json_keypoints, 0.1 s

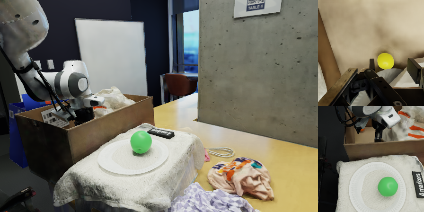R 633 251 113, 2 -1 -100, 18 98 -1, 54. Camera 173 -404 481, 81 52 -27, 53 -85 -4
{"arm": {"points": [630.9, 252.6, 233.2, 626.6, 214.8, 113.5, 639.9, 288.0, 113.0]}}

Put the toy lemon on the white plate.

{"arm": {"points": [630.8, 250.2, 230.3, 628.7, 214.3, 109.9, 640.0, 287.7, 110.7]}}
